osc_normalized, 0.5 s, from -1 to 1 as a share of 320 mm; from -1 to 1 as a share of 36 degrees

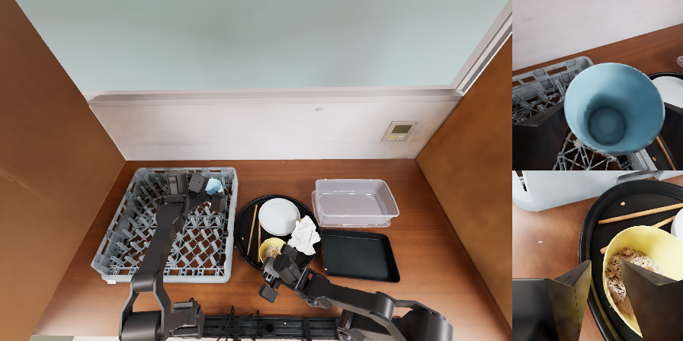R 187 5 57, 49 55 -68, 84 -50 21, 28. L 402 214 236, 74 -33 -58, -40 -92 1, 73. Camera -58 19 899, 64 4 -77, 3 -100 -3

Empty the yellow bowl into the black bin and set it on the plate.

[-0.002, -0.003, -0.016, -0.007, 0.009, -0.002, 1.00, 0.000, 0.000, 0.000, 0.000, 0.000, 0.000, -0.55]
